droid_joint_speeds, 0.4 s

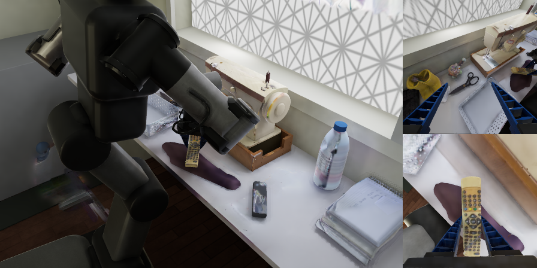R joints -43 -35 69 -115 140 -78 117, 223 -7 65, 4 23 -97, 84 -53 -9, 41. L joints 29 25 53 -123 -86 -79 -38, 247 402 262, 74 -34 -57, -41 -91 2, 101. Camera -269 -942 863, 40 71 -58, 87 -49 0

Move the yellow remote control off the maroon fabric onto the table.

[0.10, -0.89, -0.14, -0.35, -0.38, 0.44, -0.46, 1.00, 0.00, 0.00, 0.00, 0.00, 0.00, 0.00, 0.00, 0.00]
